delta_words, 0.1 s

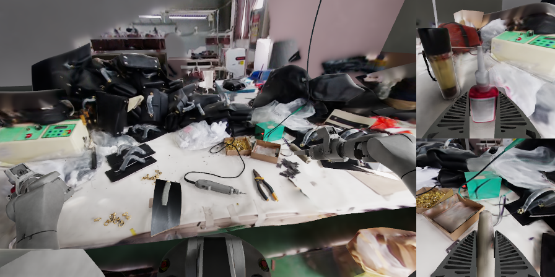R 457 496 687, -15 61 77, 98 0 19, 37. L -709 493 447, -83 42 37, 41 0 91, 58. Base. Camera 581, 0 51 86, 100 1 0

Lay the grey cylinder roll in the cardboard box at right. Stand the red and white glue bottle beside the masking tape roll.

R left 19 up 5 away 15 tipaway 0 close 5 L right 4 near 7 cw 1 close 7 B500500500
